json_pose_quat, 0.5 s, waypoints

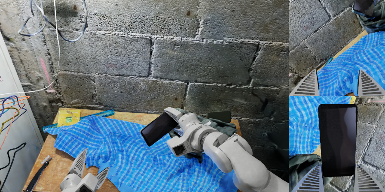R 633 -82 217, 77 38 -51, 31 47 83, 73. L 475 178 146, 94 -13 -32, -30 -76 -57, 90. Camera -12 -16 917, 73 5 -68, 8 -100 2
{"right": {"position": [0.633, -0.082, 0.217], "rotation": [0.321, 0.348, 0.795, 0.380], "gripper": 0.073}, "left": {"position": [0.475, 0.178, 0.146], "rotation": [0.147, -0.751, 0.310, -0.564], "gripper": 0.090}}

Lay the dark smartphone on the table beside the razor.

{"right": {"position": [0.625, 0.009, 0.190], "rotation": [0.327, 0.311, 0.806, 0.383], "gripper": 0.033}, "left": {"position": [0.491, 0.084, 0.184], "rotation": [0.222, -0.640, 0.423, -0.601], "gripper": 0.105}}
